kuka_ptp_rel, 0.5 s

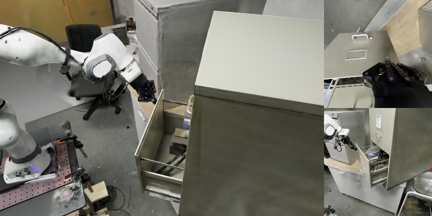R joints 10 -3 -23 -120 -27 146 50, 629 -182 390, 44 -33 -83, 69 72 7, 0. Camera 391 -798 1022, 28 64 -71, 91 -41 -1

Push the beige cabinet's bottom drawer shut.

PTP_REL {A1 -2.58, A2 10.46, A3 -1.98, A4 8.27, A5 -0.38, A6 8.92, A7 0.19}
